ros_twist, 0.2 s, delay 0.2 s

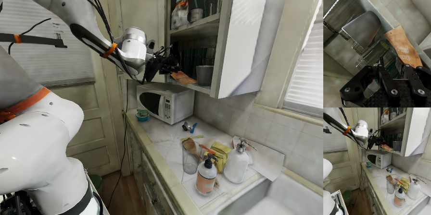R 610 101 446, 87 -38 -31, 8 73 -68, 34. Camera 16 -365 511, 66 66 -37, 71 -71 0

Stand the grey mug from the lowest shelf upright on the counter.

twist: {linear: {x: 0.025, y: -0.193, z: 0.024}, angular: {x: 1.08, y: -0.21, z: -0.65}}
gripper: {position: 0.033}
